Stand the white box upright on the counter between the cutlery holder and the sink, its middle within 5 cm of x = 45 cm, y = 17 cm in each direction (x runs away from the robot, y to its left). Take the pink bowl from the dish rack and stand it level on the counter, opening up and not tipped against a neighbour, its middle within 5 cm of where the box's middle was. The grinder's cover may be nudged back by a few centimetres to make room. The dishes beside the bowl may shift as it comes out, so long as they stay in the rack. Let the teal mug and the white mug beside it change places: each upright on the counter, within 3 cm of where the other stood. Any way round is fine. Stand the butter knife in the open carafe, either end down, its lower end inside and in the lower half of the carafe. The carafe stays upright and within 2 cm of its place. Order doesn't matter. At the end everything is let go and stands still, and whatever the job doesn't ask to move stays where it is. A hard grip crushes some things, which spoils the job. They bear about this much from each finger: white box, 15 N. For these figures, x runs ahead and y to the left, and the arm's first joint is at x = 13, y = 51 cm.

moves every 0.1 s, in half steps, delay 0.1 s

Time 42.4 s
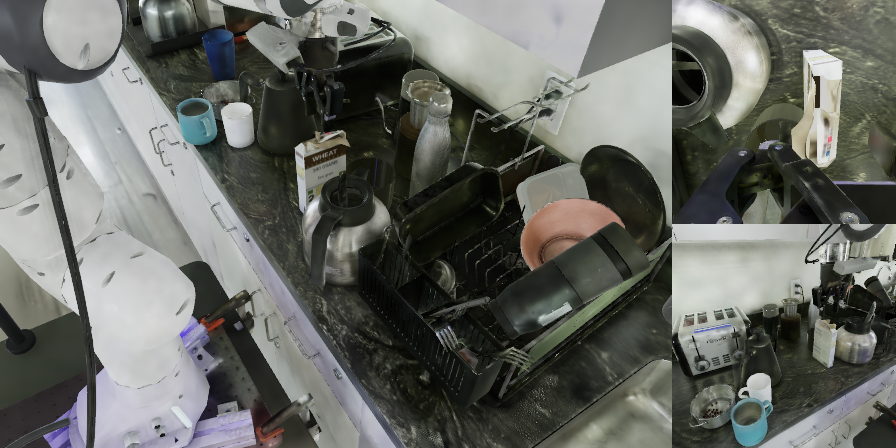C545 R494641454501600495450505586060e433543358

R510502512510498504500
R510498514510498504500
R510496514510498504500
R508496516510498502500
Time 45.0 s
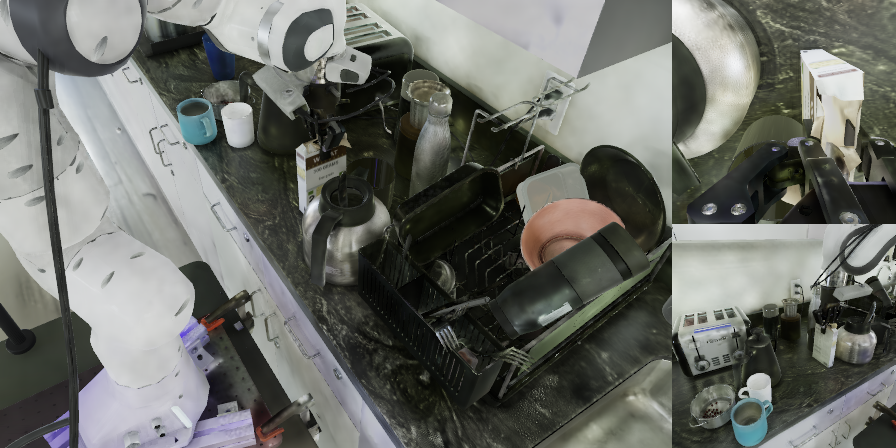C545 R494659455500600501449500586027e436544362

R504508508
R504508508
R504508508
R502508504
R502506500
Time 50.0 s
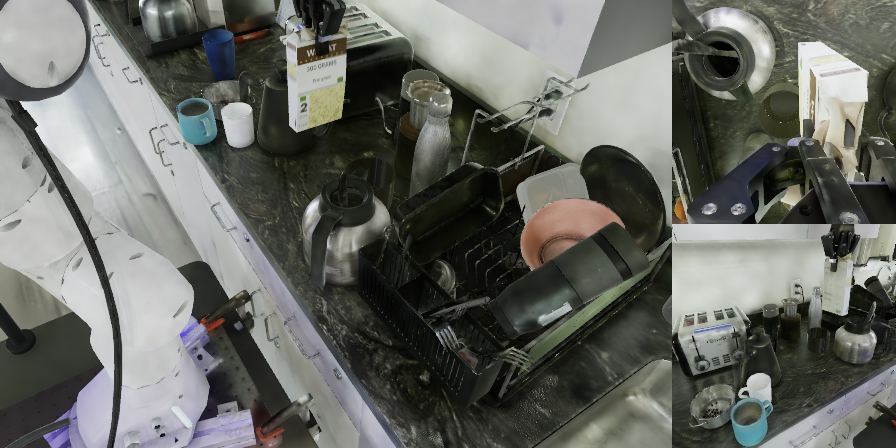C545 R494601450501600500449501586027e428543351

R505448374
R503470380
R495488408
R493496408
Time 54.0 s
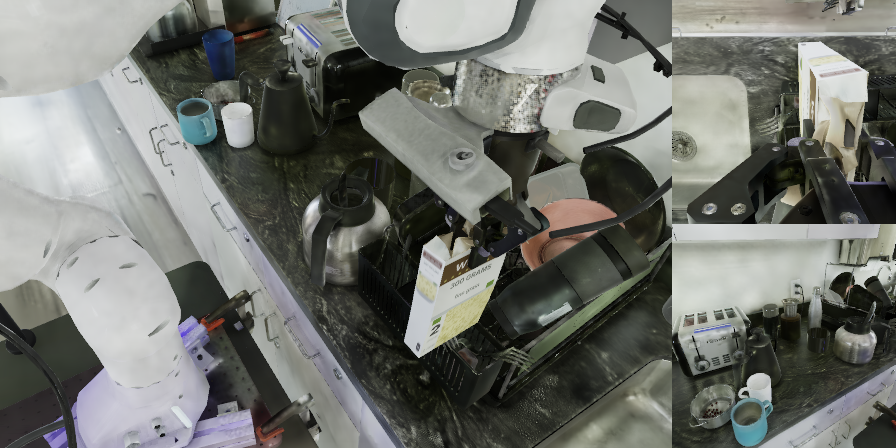C545 R535601337501600500449501586026e417548326

R547512434
R553516424
R543514440
R540530448
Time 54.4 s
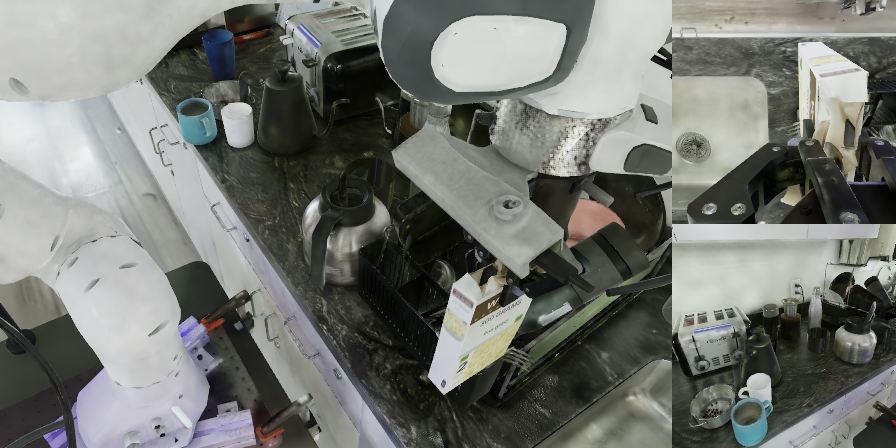C545 R541604327501600499449501586026e422547328

R538546456
R536556460504496502500
R528574472504496502500
R518588490506496502500
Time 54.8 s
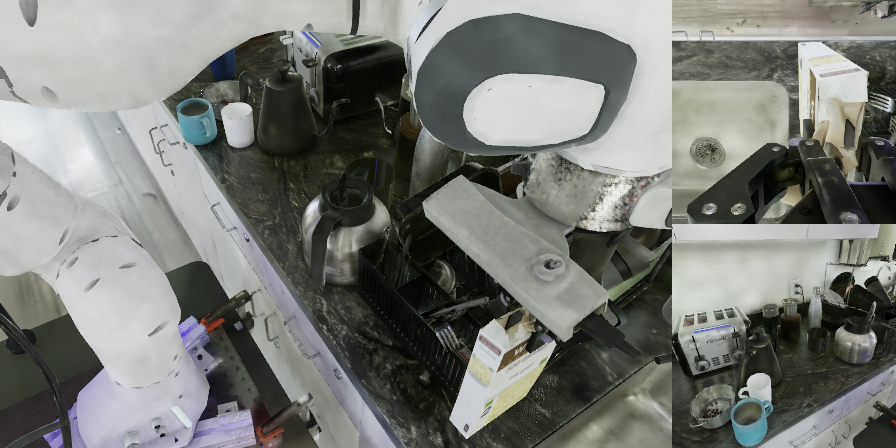C545 R546609318501600497448503586026e427546330

R510588504508496502500
R504594512508496502500
R500598512510496502500
R500590512510496502500
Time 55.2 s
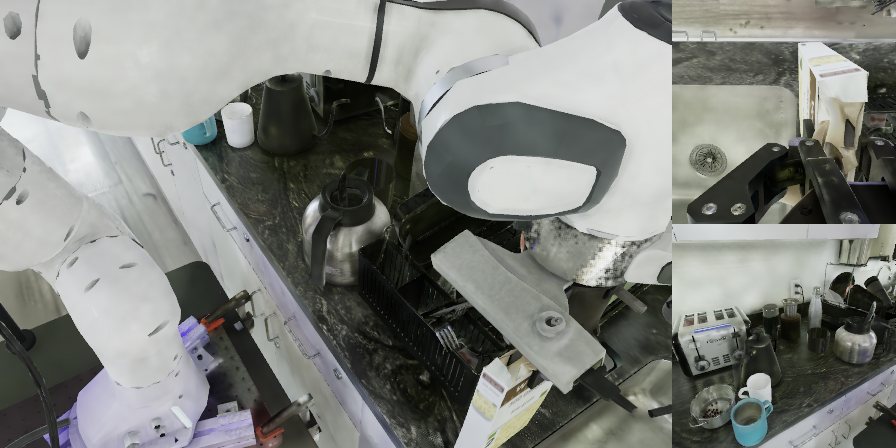C545 R549622316501600496448504585026e429546331

R498594512510498502500
R500596512508498502500
R500588512508498502500
R500592512508498502500
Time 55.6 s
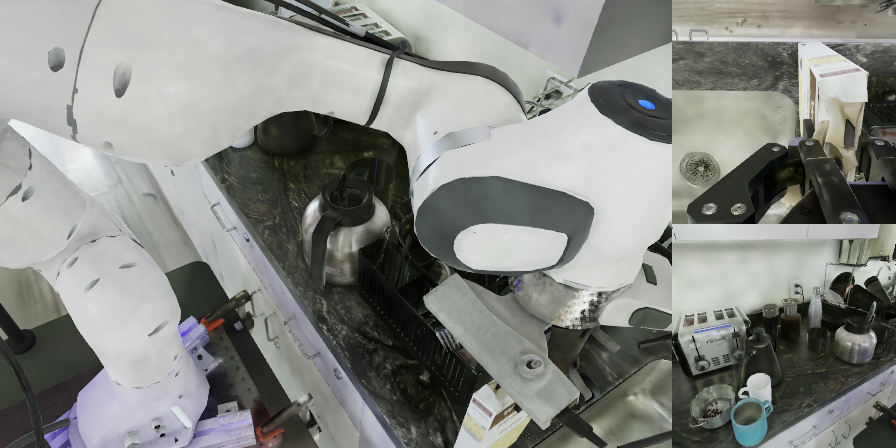C545 R548635316501600497447503585026e431545332

R500590512508498502500
R500584510508498500500
R500564510506500500500
R502554510506500500500
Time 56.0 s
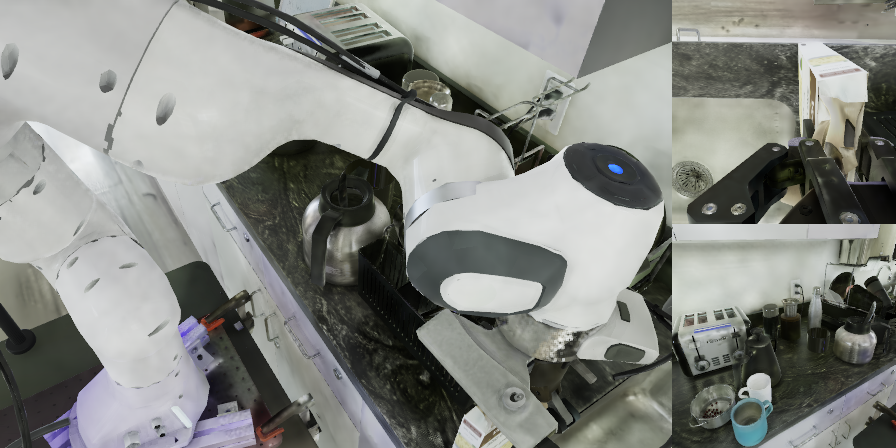C545 R548647316501600497447503585026e434545334

R502544512508500502500
R502540512508498502500
R502538510508498502500
R504534512506498500500
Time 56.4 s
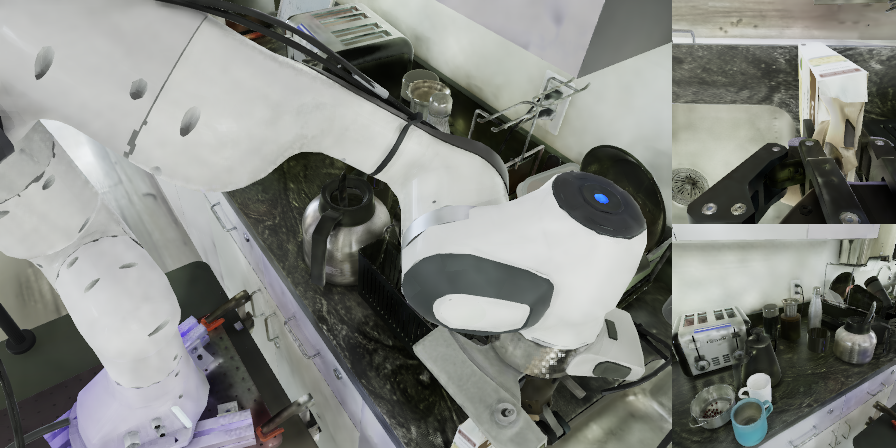C545 R548653316500600497447503585026e437545336

R504528512506500500500
R504526514506500500500
R502526514508500500500
R502526514508498500500
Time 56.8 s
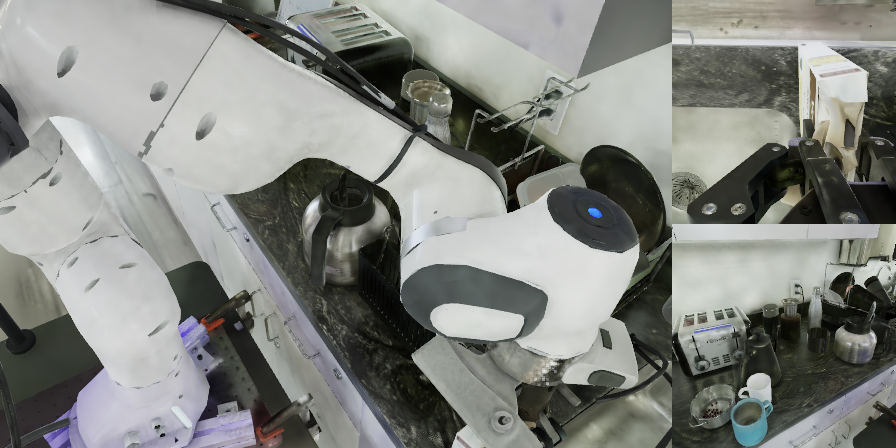C545 R548656316500600497447503585026e439545338

R502524514508498500500
R504518514506498500500
R504512514506500500500
R504508514506500500500
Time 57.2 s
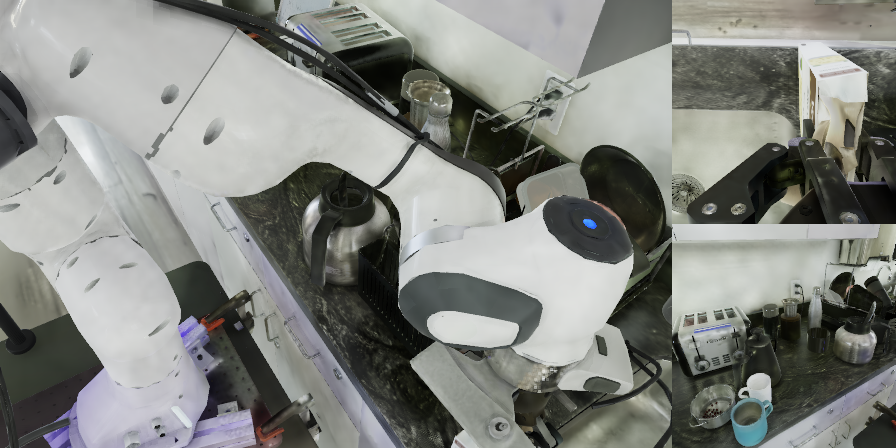C545 R548658316500600497447503585026e440545339

R504506514508500500500
R504506514508500500518
R504506510506500500518
R502504504502500500517
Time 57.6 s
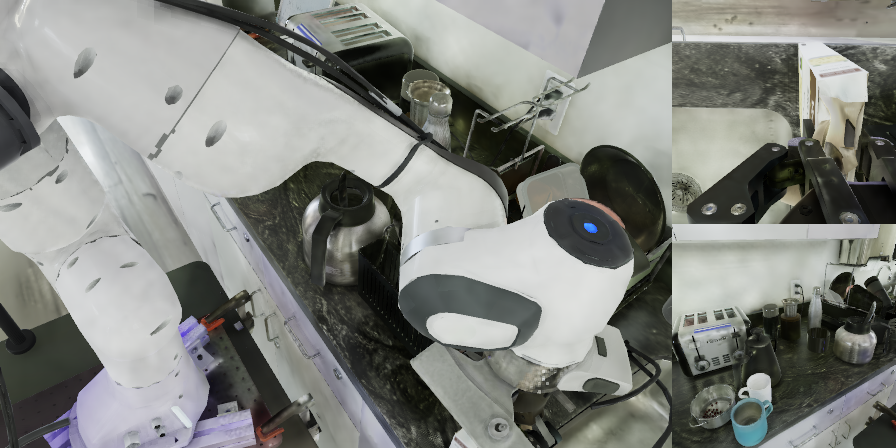C545 R548659317500600499447501585033e441545339

R502502502500500500506
hold
hold
hold
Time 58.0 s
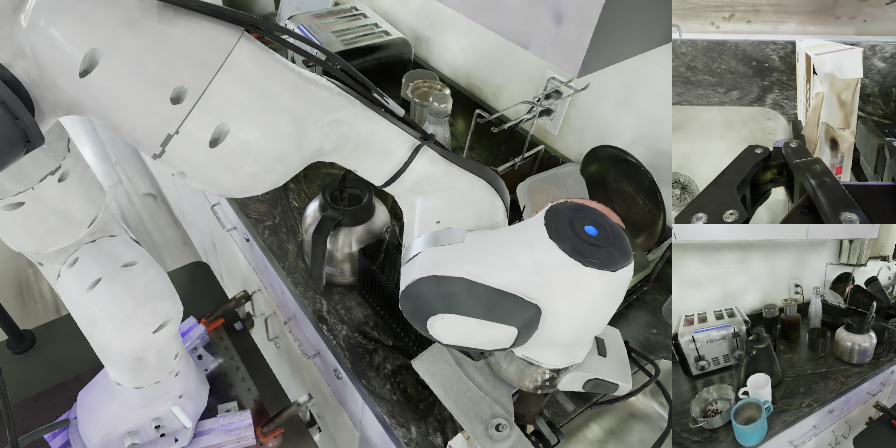C545 R548659317500600500447501585044e441545339

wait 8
R500474498
R500450498
R498408500
R492372502
R488346514502496498500
R484330524506496494500
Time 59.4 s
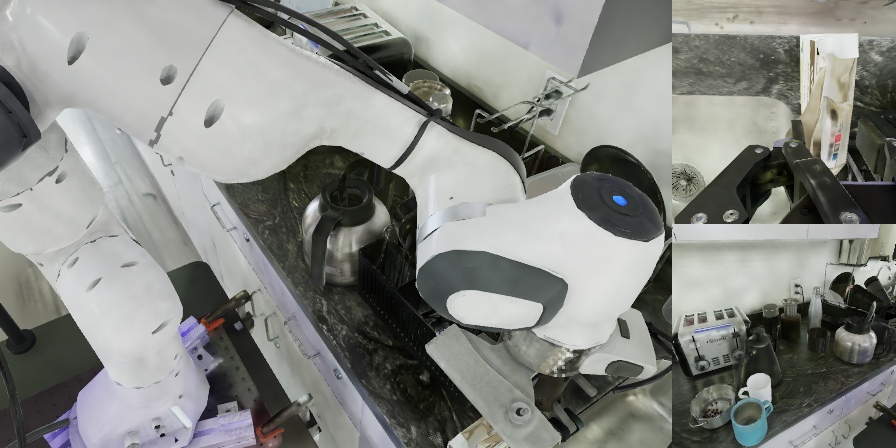C545 R551650318500600499446501584044e439545338

R481344554510488484489
R479360580512484476489
R477400594512480474489
R473432598512480474500
